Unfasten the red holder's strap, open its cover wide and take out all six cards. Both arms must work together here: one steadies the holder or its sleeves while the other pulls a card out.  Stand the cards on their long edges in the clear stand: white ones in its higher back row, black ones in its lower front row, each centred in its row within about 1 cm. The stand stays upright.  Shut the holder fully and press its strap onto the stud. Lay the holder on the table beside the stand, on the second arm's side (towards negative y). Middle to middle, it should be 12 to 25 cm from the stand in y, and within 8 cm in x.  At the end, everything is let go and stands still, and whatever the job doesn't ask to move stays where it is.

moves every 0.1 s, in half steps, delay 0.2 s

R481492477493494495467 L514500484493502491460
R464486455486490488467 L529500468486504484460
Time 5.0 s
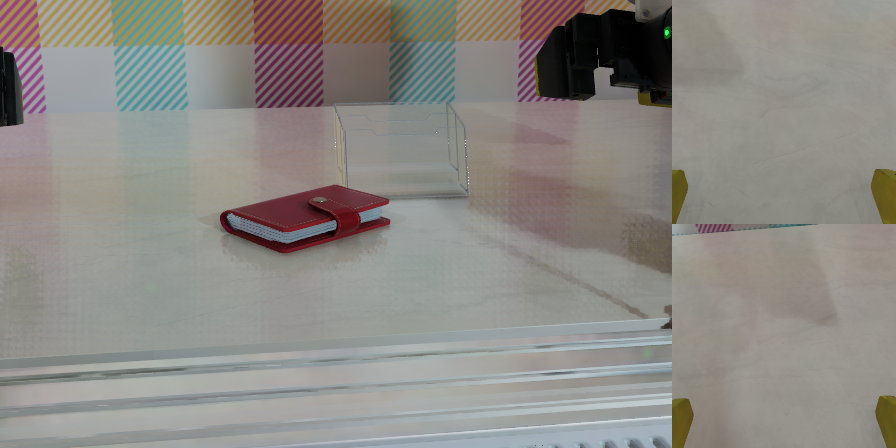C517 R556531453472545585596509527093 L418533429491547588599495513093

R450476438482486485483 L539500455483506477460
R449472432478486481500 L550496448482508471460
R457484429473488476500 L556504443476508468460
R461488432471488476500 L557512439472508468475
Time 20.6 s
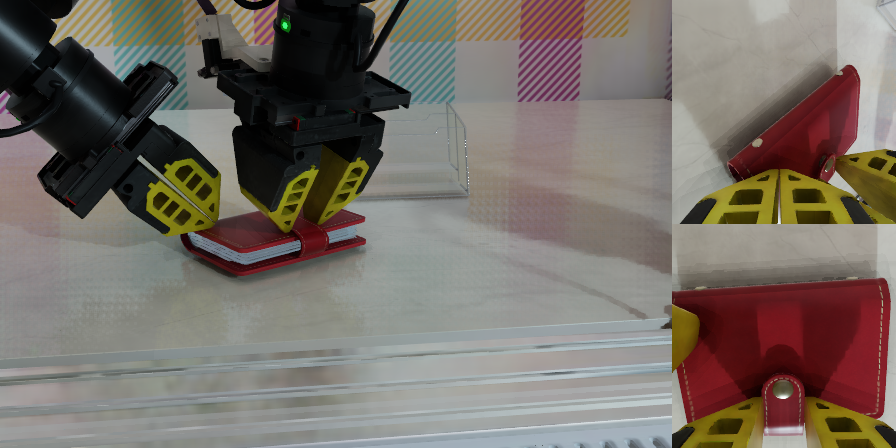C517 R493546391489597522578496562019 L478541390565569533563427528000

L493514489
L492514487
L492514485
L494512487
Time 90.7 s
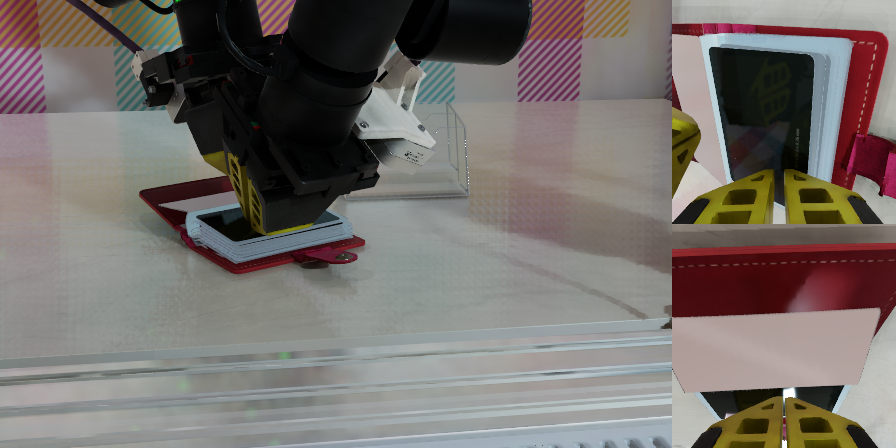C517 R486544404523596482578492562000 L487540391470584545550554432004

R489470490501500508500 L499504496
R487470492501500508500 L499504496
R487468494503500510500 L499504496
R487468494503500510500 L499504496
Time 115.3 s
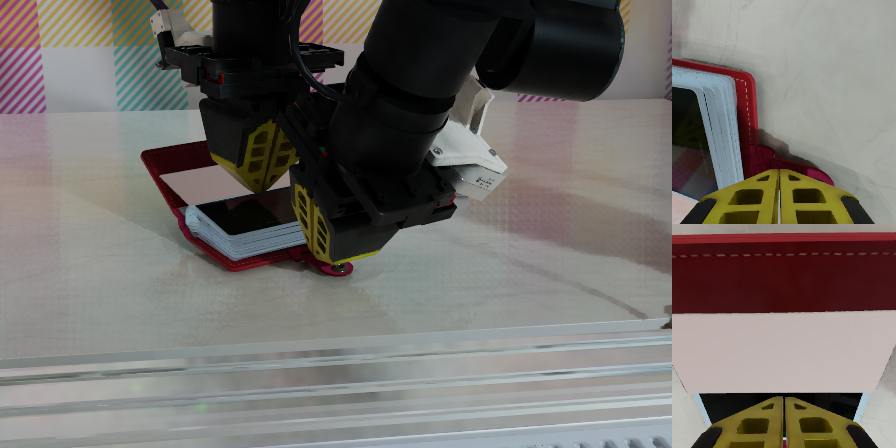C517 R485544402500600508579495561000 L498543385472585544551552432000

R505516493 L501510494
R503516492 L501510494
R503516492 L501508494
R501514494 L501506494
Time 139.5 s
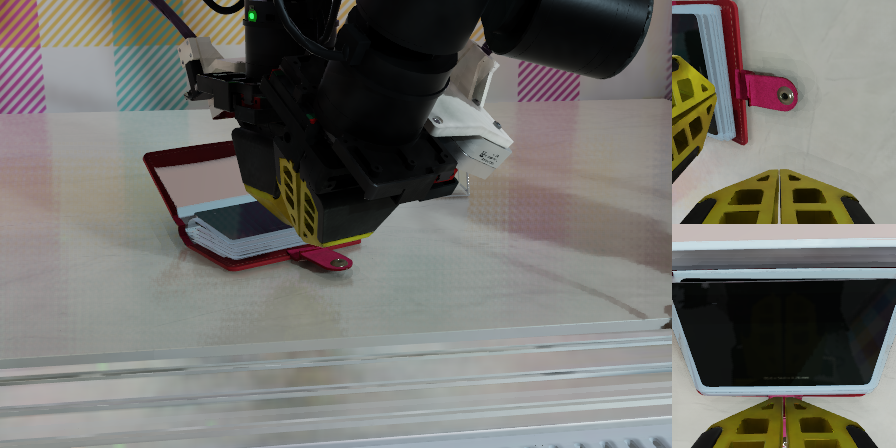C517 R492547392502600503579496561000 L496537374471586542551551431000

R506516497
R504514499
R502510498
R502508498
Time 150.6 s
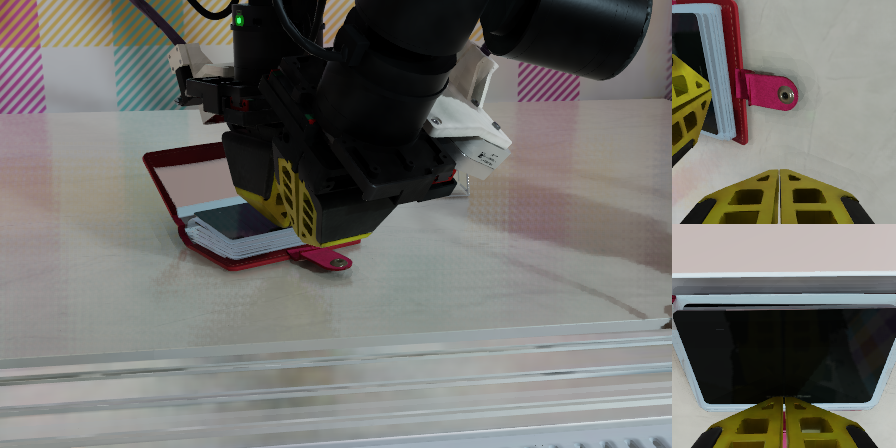C517 R492547393505600501579495562000 L496537374471586542551551431000

R456436554507500507540
R457450565505498505540
R465470560504496501540
R467488560504496499527 L494500513
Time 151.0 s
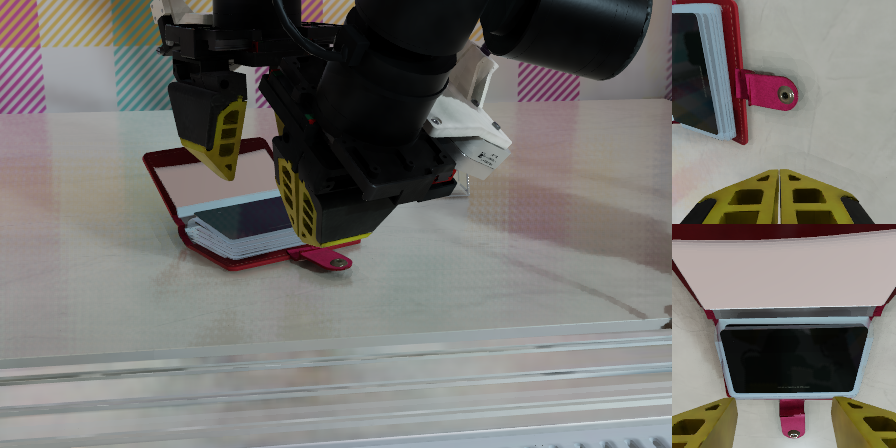C517 R484538400501600503580498560066 L496537374471586542551551431000

R465496562506496499511 L488500529
R469496550506494501500 L488500527
R480510540506494501500 L487500537
R488520531506496499500 L488496541
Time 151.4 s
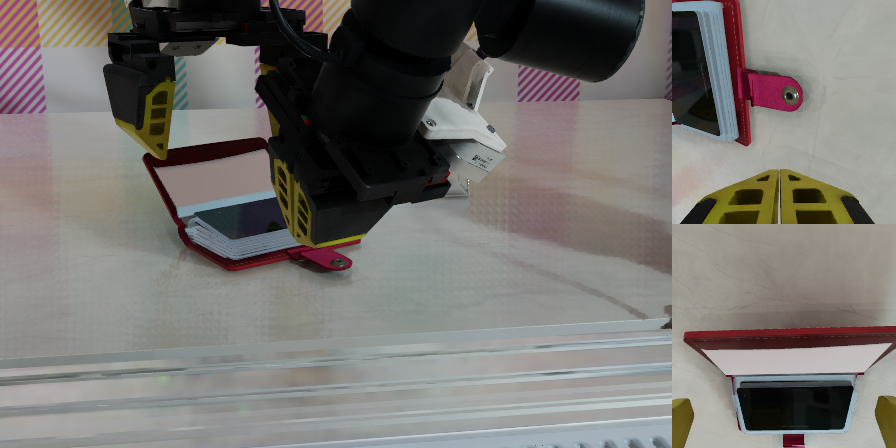C517 R477539410501600503580498560092 L494538376469586541550552431000

R484530530506496501500 L489496549
R482532530506496503500 L491492549503502494500
R482522528507496505500 L496490540503502494500
R478512529509496507500 L500492532503504494500
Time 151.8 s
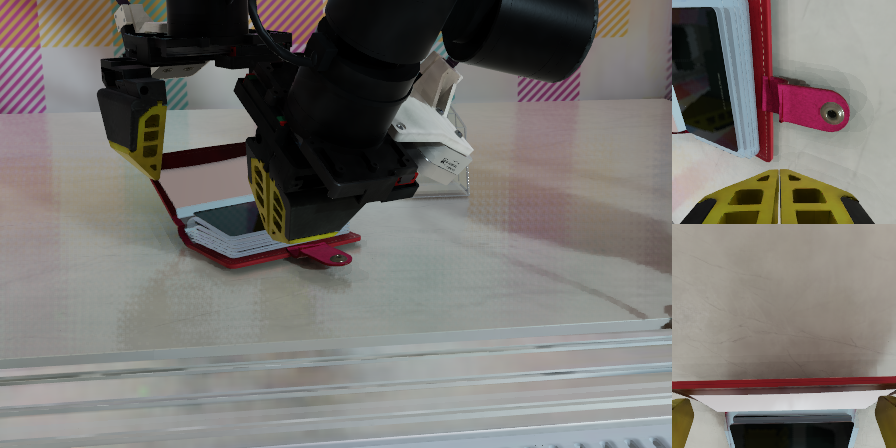C517 R477544411505600501579496561092 L491538382468586540551552431000

R474504529511496510500 L500492528503504494500
R472504526510498512500 L500492526503504494500
R474504527510498512500 L500490526505502493500
R476504527511498510500 L500490526505502493500
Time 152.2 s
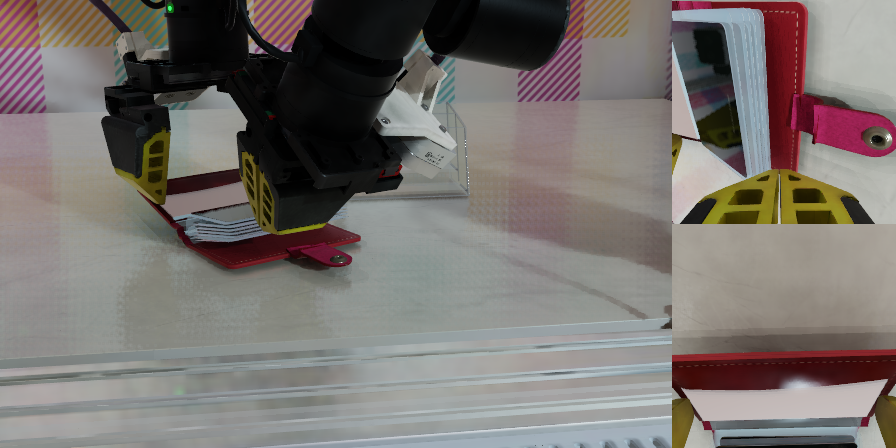C517 R477547412506600500579495561092 L490539385468586540550551430000

R478508525511498510500 L501492524505502493500
R478512525509498509500 L501494522505502493500
R479508523509498509500 L504494517505502495500
R481506522509498507500 L504494515505500495500
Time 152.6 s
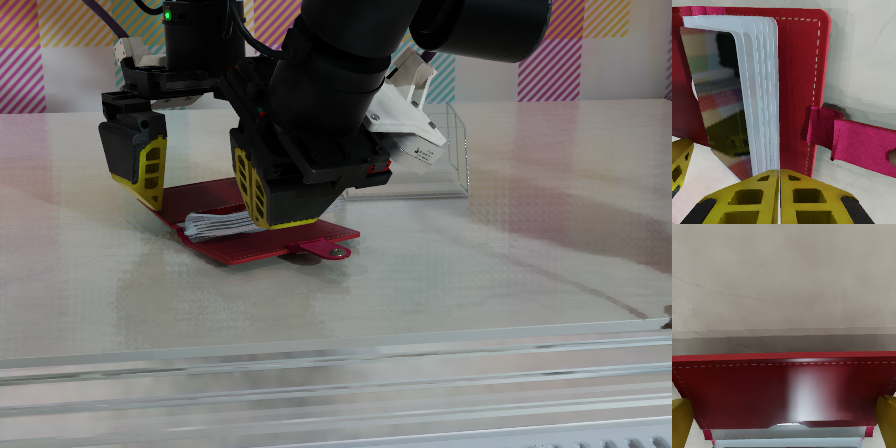C517 R476548413504600501579496561092 L488539388469586540550551430000

R483504520509498507500 L504494513505500495500
R483502520509498507500 L504494513505500495500
R483500520509498507500 L506494513505498495500
R483500520509498507500 L504494513505498495500
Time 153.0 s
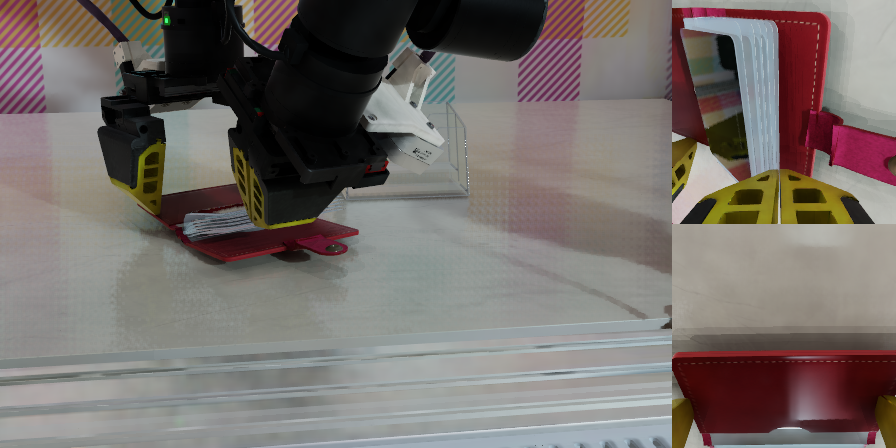C517 R476549413504600501579496561092 L488539388469586541549551429000

R485500518507498507500 L504494513505498495500
R490500513505498505500 L505494509503500494500
R495500507 L503494505
R497498504
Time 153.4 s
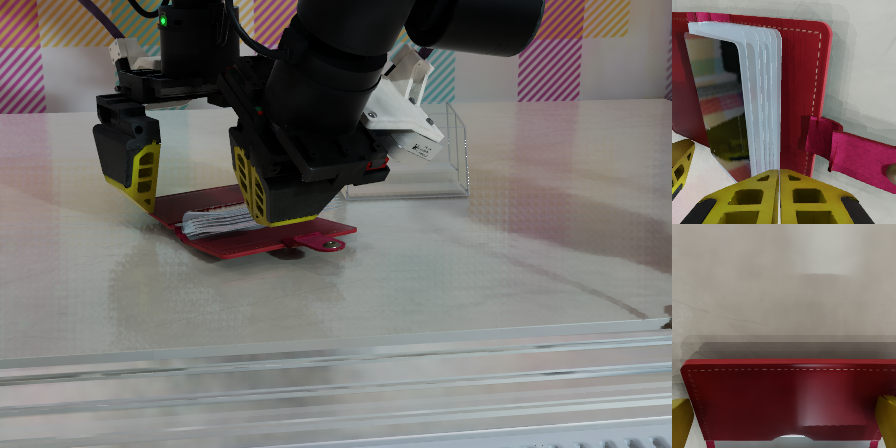C517 R474549415501600504579496561092 L489538389470586542551551431000

hold
hold
hold
hold
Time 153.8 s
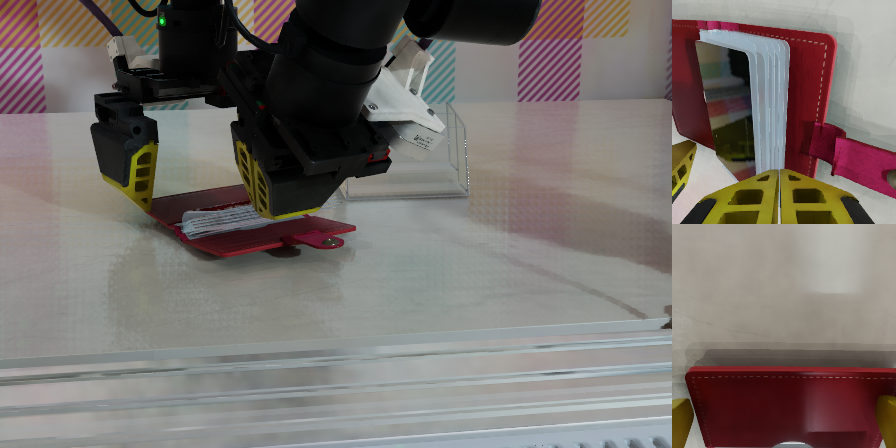C517 R474549416500600506579496561092 L489538390471586542551551431000

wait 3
L502494498
L504486501
L501482504
L499478506
R503500496 L497482508
R503500496 L497490510
R505500497 L495496509
L497500508
L497502510
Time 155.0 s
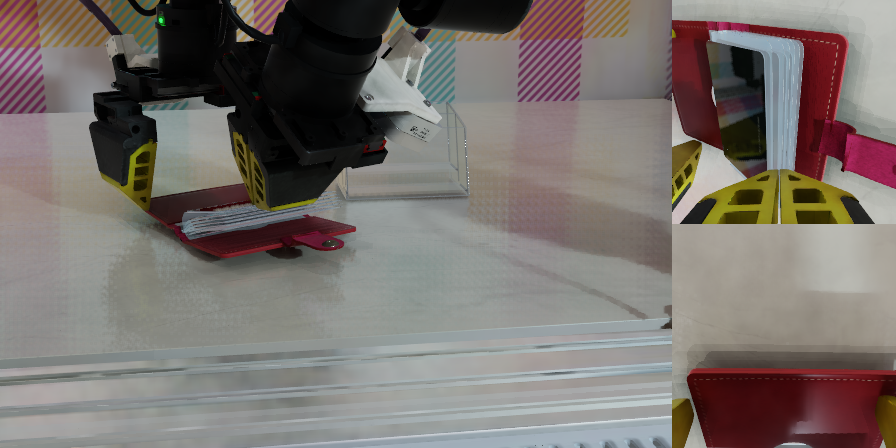C517 R474549416501600506579496561092 L488537391472586542551551431000

L495502509
L494504511
L494504511
L494504511
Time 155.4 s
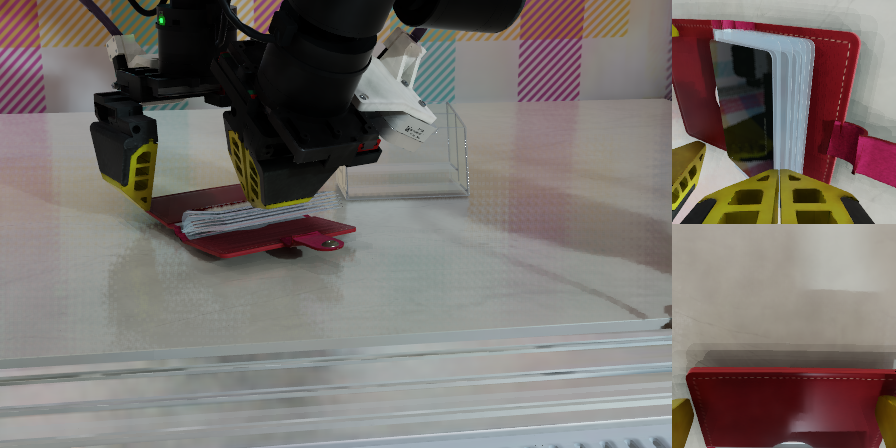C517 R474549416501600505579496561092 L487537392471586542550551430000

L496504512
L497504510
L499504506
L501502504
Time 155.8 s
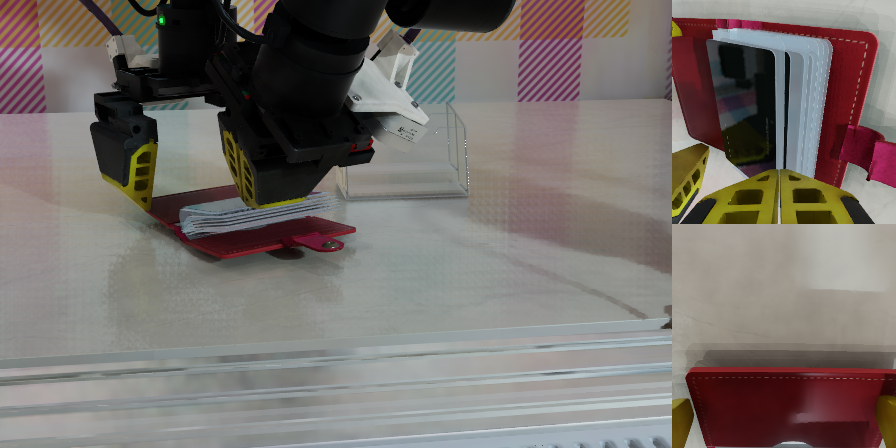C517 R474549416501600505579496561092 L486537393471586542550551430000

L501502504
L501502504
L501502504
hold
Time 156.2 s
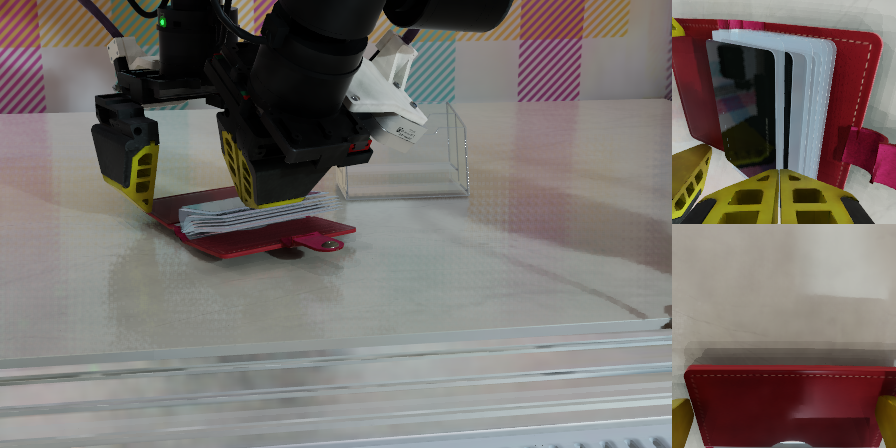C517 R474550416501600505579496561092 L486537393471586542550551430000

R498496502
R498496502
R498496502
R498496502
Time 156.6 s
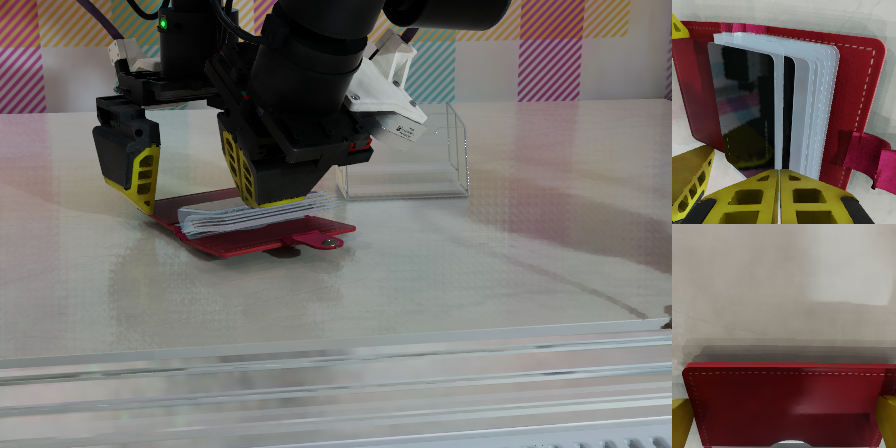C517 R474550416502600505579496561092 L486537394471586542551551431000

R498496502
R498496502
R498496502
R498496502
R498496502
R498496502
R498496502
R498496502
R498496502
R498496502
R496498501
R496496501
R496498501
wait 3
L500496500
L498492502
L495492505
L493492507
L495498507
L495504505
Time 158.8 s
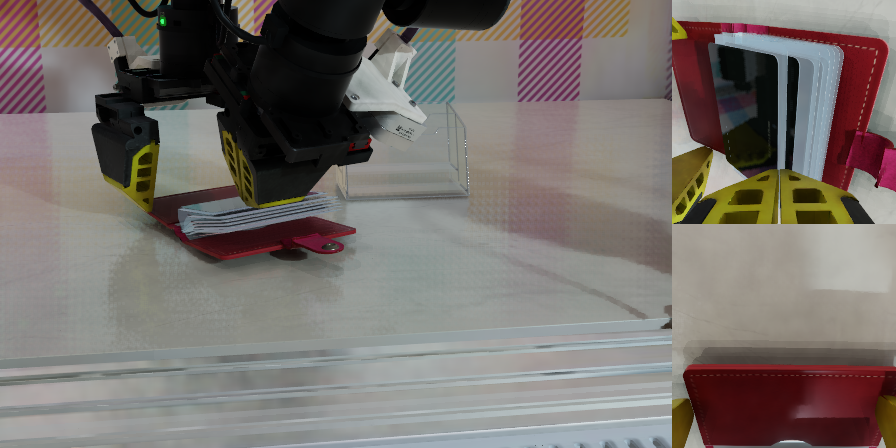C517 R474549416501600505579496561092 L486537394471586542551551430000

L500510502
L500516502
L498518500
L496522497
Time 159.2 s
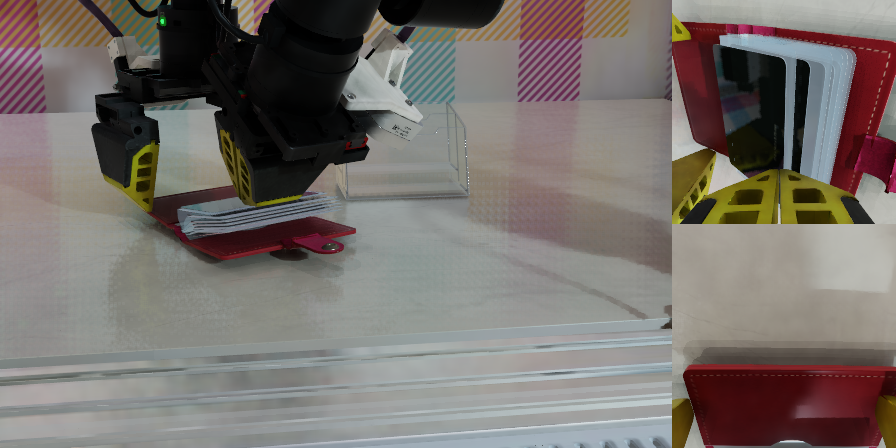C517 R474549416501600505579496561092 L486537395472586542551551431000

L496526497
L497528495
L497530495
L497528494
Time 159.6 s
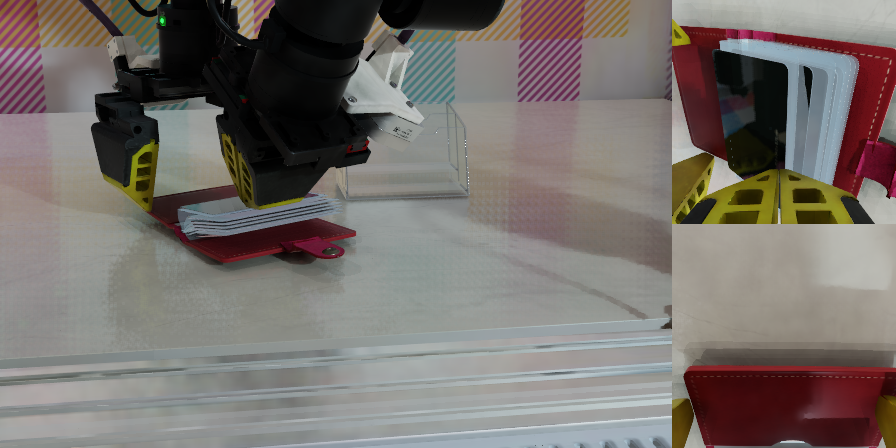C517 R474549416501600505579496561092 L486538395472586543551551431000

L497528494
L497526494
L495526493
L495526493
